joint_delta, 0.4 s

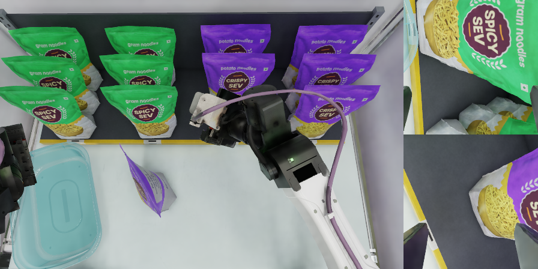R joints 27 105 113 -45 -18 -43, 431 -51 305, 53 62 -58, 84 -34 41, 61. L joints 3 79 93 -63 -36 -87, 338 398 330, 50 62 -61, 77 1 64, 85. Camera 181 -22 902, 32 2 -95, 2 -100 -1

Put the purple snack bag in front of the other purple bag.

R657519595404632958499 L500500500500500500501
